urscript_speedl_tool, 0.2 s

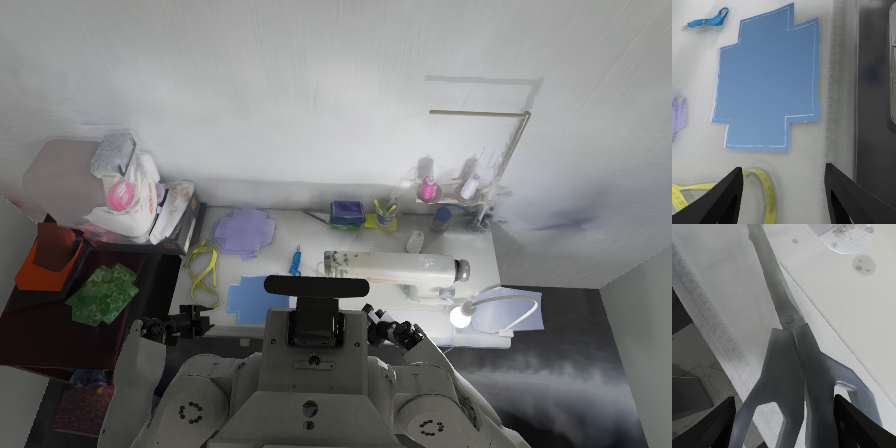R 139 1354 390, -50 78 38, 61 1 79, 60. L -380 1294 395, 59 71 38, 7 43 -90, 50. Camera 1420, 2 86 50, 100 -2 0

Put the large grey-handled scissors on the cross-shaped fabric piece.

speedl(in_tool([0.096, -0.069, 0.069, 0.11, -0.02, -0.19]), a=5) # right
rq_move(202) # right
speedl(in_tool([0.000, 0.000, 0.000, 0.00, 0.00, 0.00]), a=5) # left
rq_move(112) # left
